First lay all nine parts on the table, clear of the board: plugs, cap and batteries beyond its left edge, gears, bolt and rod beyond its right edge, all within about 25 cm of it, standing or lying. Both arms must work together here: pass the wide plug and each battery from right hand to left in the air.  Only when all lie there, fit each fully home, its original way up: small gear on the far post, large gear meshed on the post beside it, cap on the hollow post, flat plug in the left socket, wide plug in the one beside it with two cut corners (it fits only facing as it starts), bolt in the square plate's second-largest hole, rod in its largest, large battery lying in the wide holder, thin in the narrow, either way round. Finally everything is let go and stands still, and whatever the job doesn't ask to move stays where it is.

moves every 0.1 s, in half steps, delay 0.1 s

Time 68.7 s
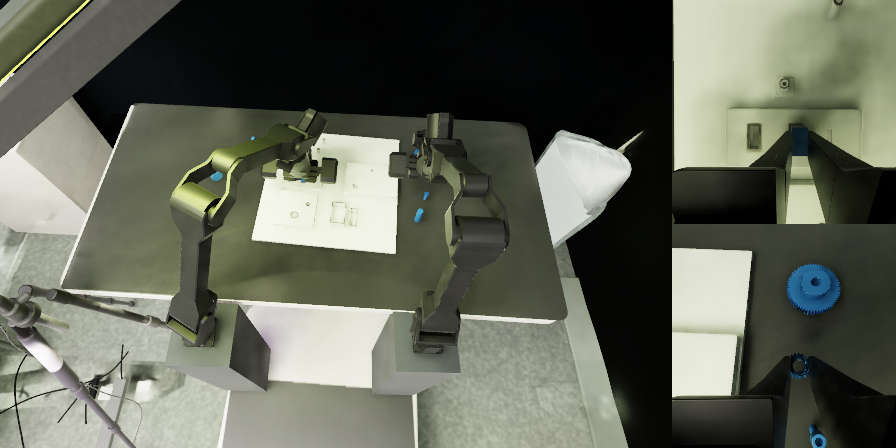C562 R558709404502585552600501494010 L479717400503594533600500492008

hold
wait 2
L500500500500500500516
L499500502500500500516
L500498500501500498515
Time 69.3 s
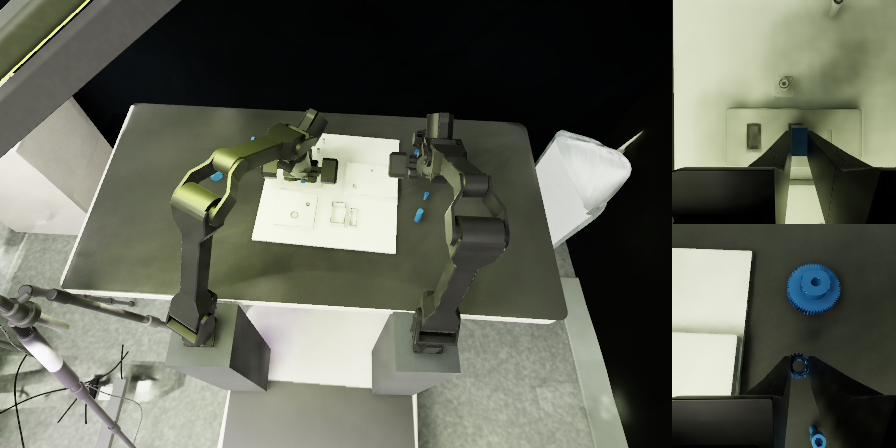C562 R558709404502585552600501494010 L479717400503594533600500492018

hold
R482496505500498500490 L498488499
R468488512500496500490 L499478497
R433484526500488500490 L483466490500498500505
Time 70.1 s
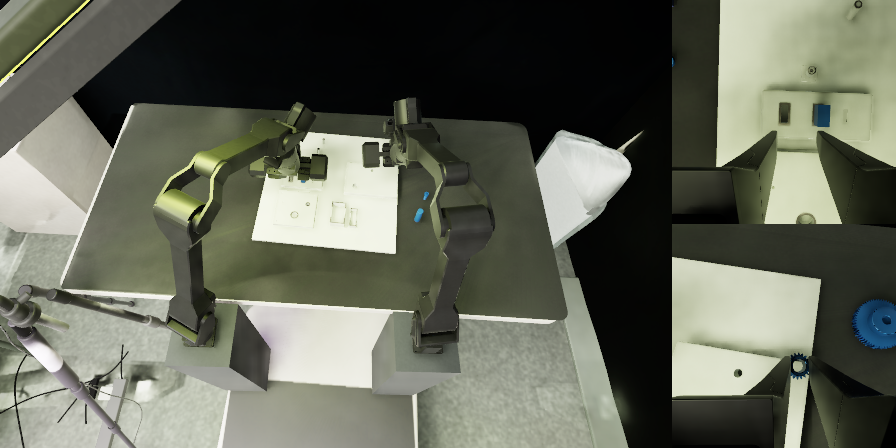C562 R538706413494585552600501508010 L470710395501595532600500497031

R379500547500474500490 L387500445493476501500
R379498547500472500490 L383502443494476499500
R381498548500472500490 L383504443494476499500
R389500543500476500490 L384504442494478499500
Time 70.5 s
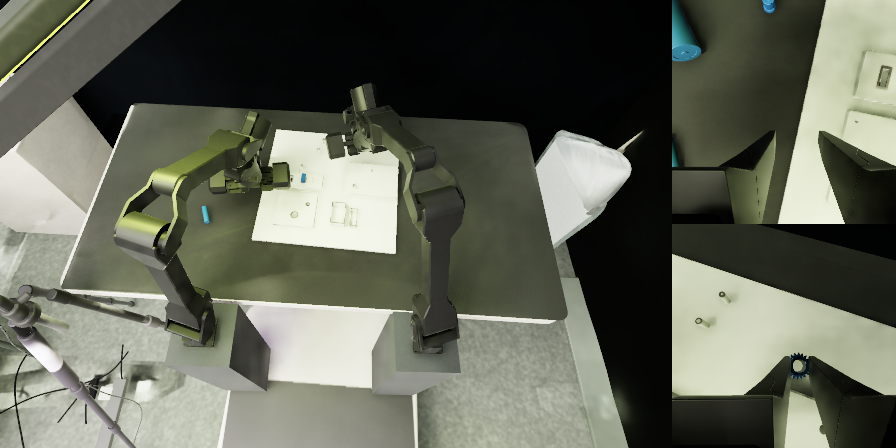C562 R513706423485585551596501526010 L447709384496596528599501513032

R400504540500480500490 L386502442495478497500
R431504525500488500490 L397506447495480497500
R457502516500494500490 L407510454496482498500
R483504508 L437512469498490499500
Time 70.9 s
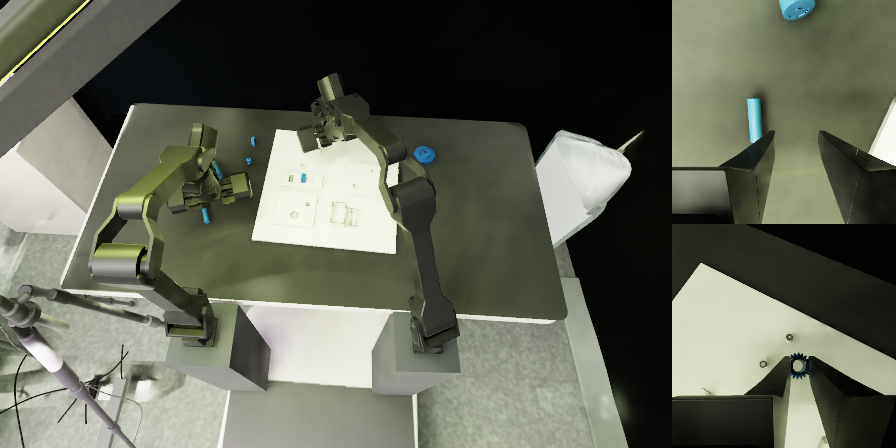C562 R496707429479585548592501538010 L425709373493597523596500528032

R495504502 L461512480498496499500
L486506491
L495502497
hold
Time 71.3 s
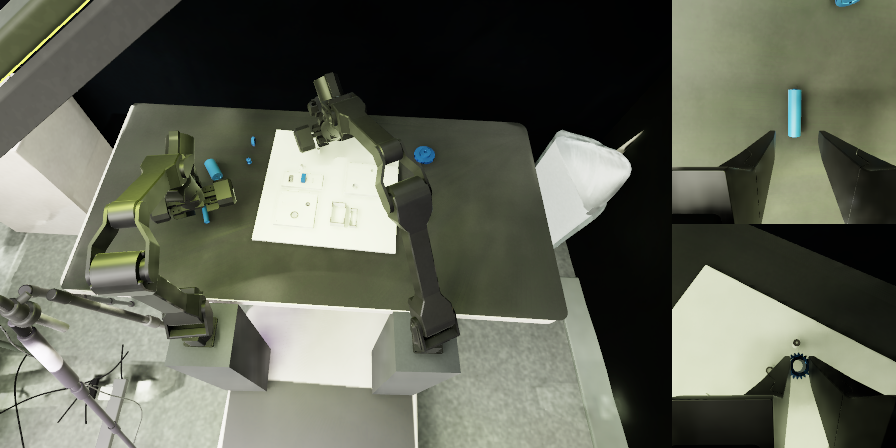C562 R495707430479585548592501539010 L418711370493597522595500531032

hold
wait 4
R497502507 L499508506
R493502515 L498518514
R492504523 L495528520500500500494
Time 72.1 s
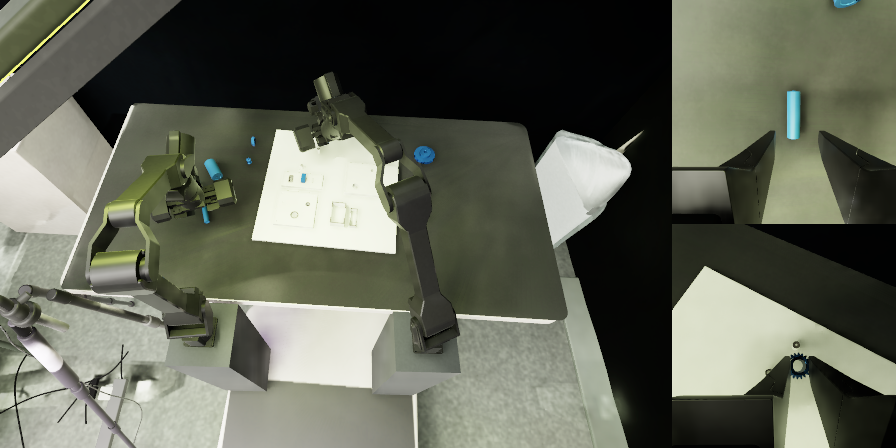C562 R494707431479585548592501539010 L418712371493597522595500531032

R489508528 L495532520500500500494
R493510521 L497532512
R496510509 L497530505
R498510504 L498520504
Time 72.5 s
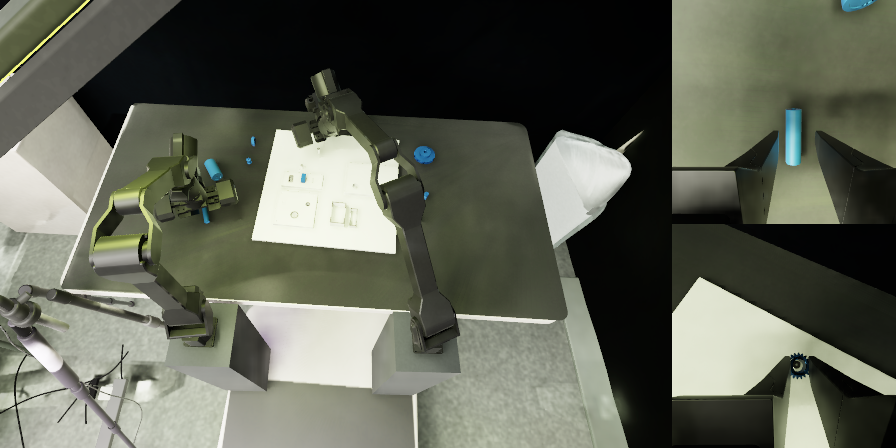C562 R493709435479585548592501538010 L417718374493597522595500531027

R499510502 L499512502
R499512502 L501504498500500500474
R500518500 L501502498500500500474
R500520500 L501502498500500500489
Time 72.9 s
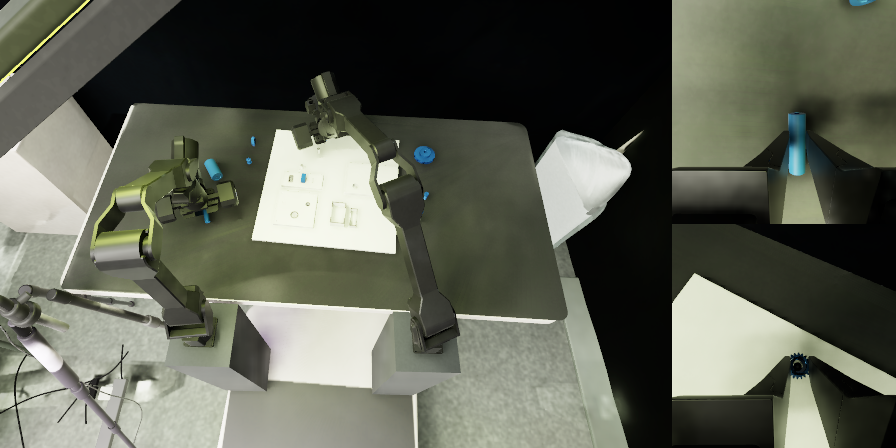C562 R493711435479585548592501538010 L417720374493597522595500531011

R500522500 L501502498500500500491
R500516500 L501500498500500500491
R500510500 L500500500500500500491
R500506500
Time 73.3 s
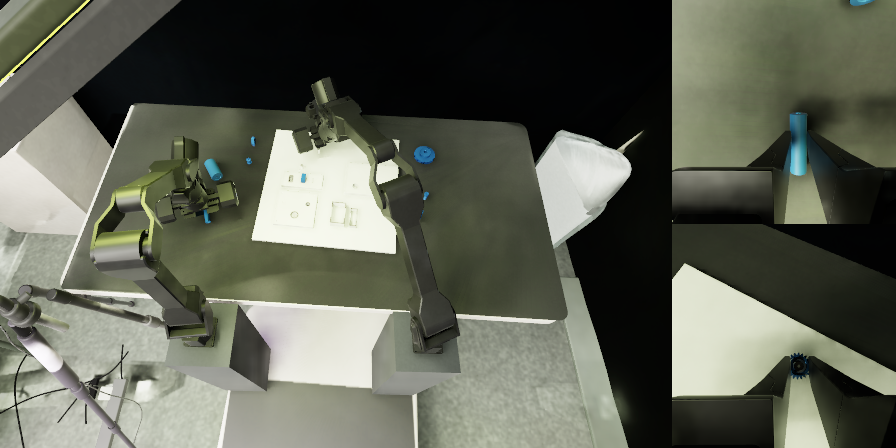C562 R493715435479585548592501538010 L417720374493597522595500531010

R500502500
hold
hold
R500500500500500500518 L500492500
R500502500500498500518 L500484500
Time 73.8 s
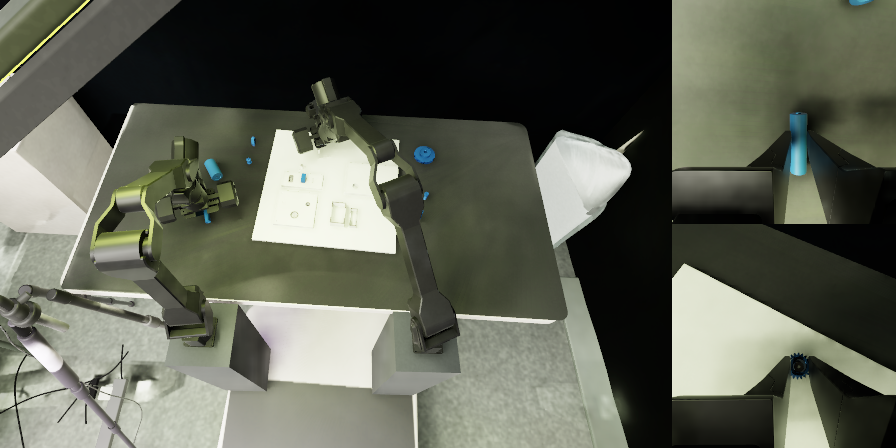C562 R493715435479585548592501538011 L417720374493597522595500531010

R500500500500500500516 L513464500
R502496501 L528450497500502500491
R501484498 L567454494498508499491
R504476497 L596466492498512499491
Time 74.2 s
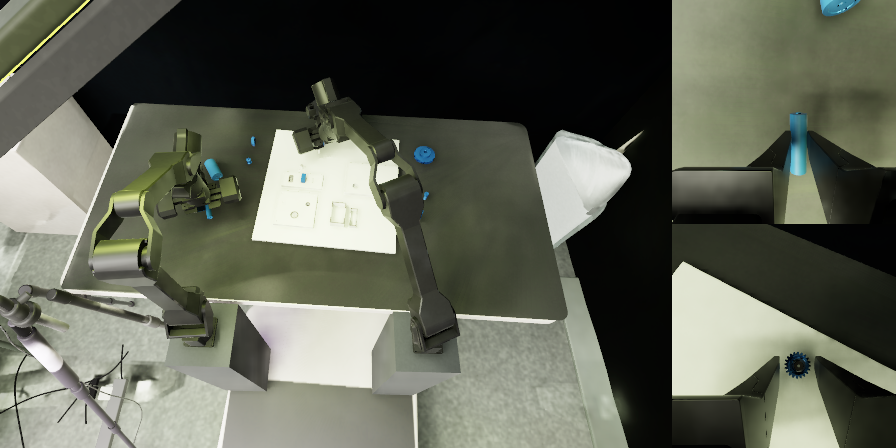C562 R493715435479585548592501538026 L422712374493597522596500529009

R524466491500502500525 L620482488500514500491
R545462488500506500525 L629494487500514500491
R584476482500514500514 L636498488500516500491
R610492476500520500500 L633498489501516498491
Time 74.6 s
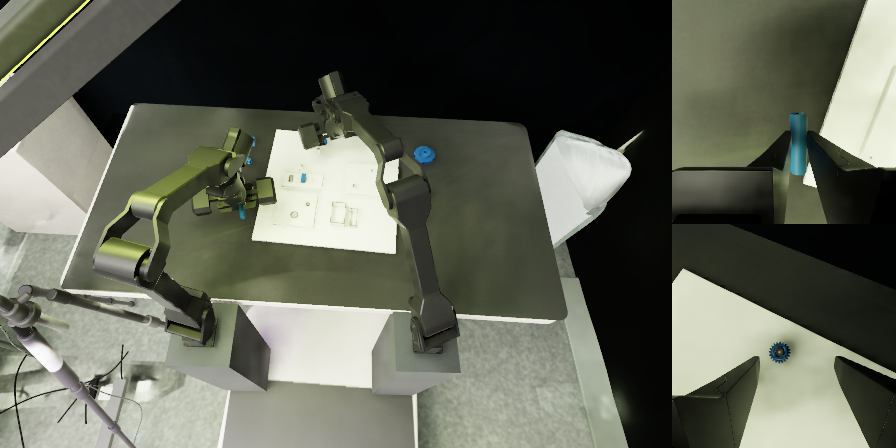C562 R499709433481585549594501535054 L446709372495597522598500519009

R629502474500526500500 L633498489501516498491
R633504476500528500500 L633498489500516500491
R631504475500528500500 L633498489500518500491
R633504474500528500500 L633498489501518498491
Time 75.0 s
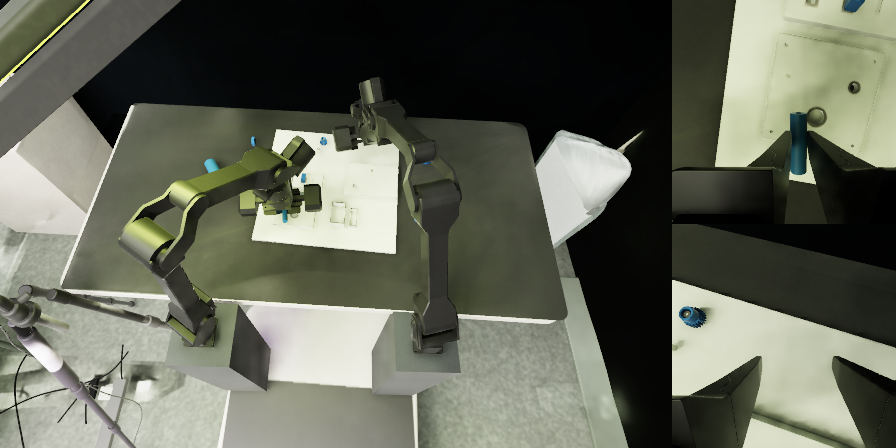C562 R524709428489585551598501518052 L472709369498597522600500508009

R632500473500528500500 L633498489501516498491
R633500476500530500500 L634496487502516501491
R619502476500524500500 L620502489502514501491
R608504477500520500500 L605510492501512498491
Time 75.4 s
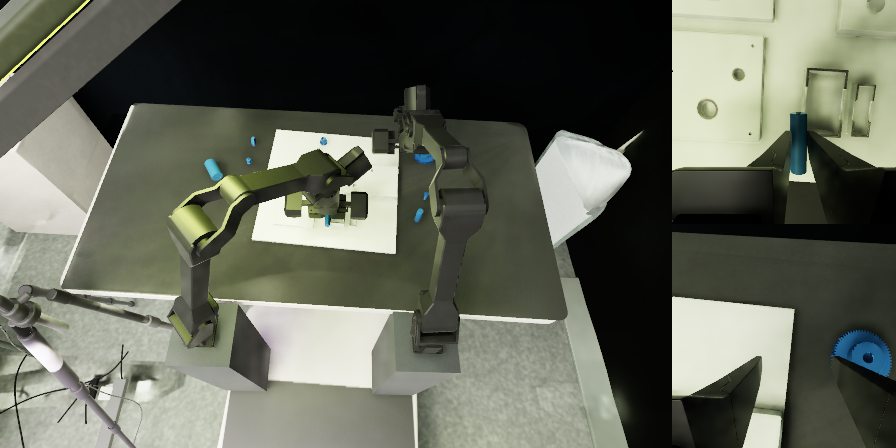C562 R551709423500585552600501498052 L499710367501597523600500496009

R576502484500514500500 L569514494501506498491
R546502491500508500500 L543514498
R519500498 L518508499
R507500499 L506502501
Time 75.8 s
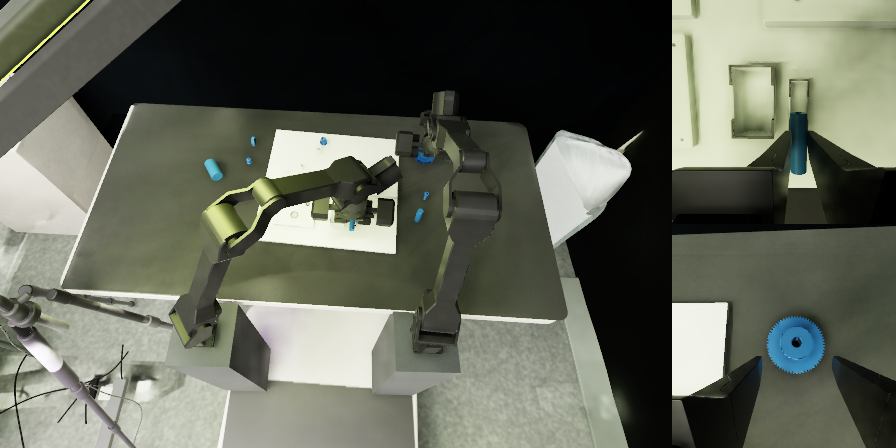C562 R564709420505585552599501489052 L511712366502597523600500492009

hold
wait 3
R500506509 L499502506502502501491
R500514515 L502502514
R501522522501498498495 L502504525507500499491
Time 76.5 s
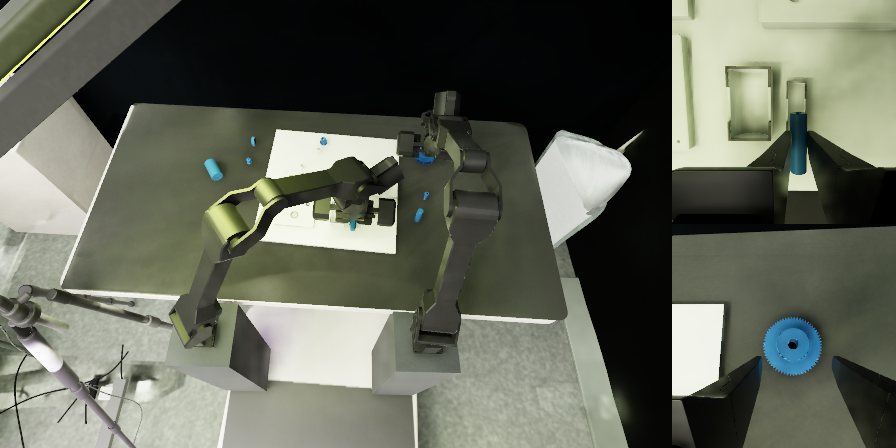C562 R565710421505585552599501489052 L512713366502597524600500492009

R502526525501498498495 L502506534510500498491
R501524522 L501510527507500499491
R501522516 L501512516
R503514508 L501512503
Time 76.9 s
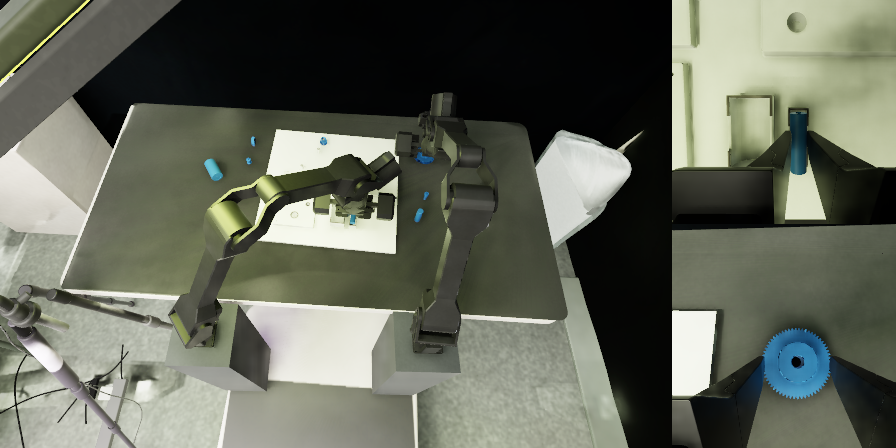C562 R565715425505585552599501490047 L512714372503596529600499492009

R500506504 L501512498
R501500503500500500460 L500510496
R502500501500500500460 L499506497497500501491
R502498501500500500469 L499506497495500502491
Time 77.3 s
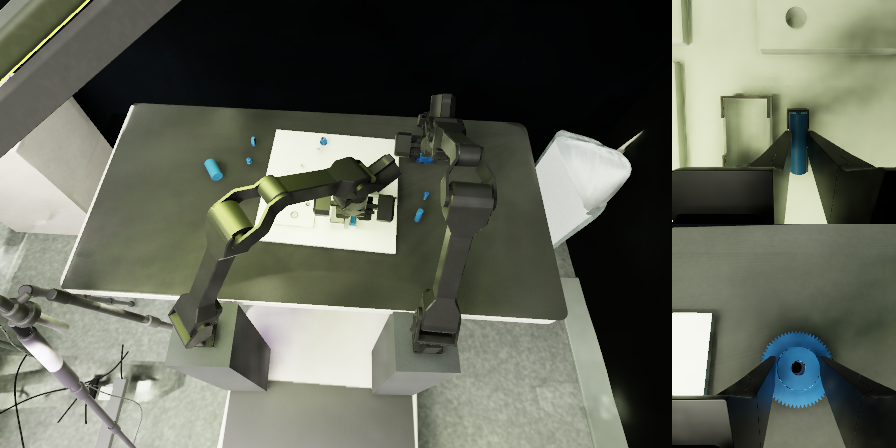C562 R565717426505585552599501490029 L512716371503596528600500491009

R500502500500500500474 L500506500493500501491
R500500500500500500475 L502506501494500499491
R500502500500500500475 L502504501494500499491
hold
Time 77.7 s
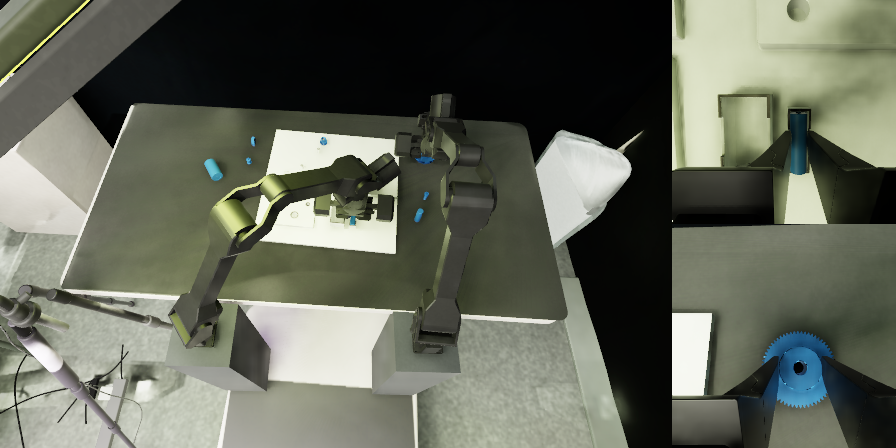C562 R565717426505585552599501490027 L512717371502597524600500492009

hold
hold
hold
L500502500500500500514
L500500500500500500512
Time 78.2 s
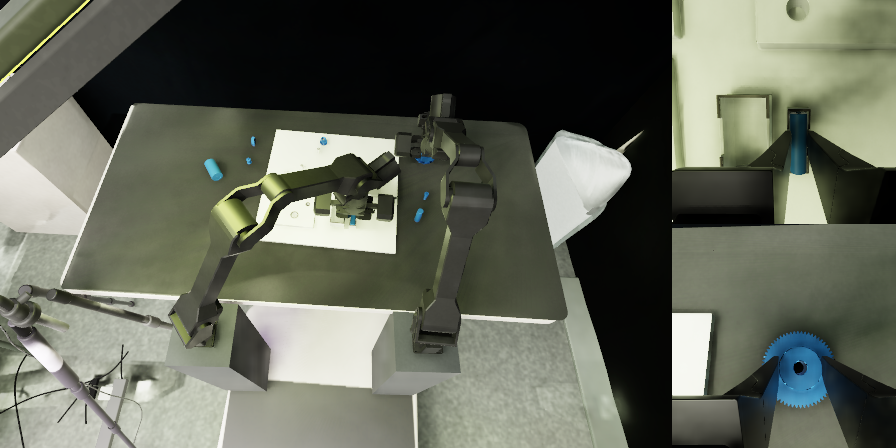C562 R565717426505585552599501490027 L512717371503597523600499492010

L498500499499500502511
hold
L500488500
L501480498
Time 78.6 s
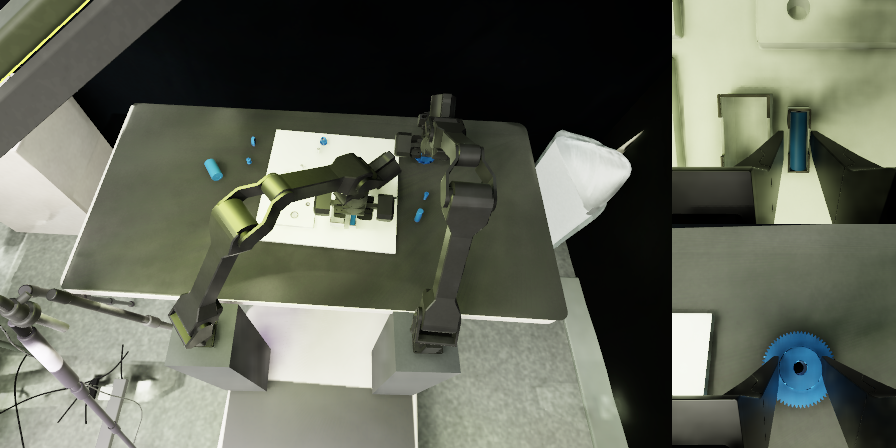C562 R565717426505585552599501490027 L512717371502597523600500492020

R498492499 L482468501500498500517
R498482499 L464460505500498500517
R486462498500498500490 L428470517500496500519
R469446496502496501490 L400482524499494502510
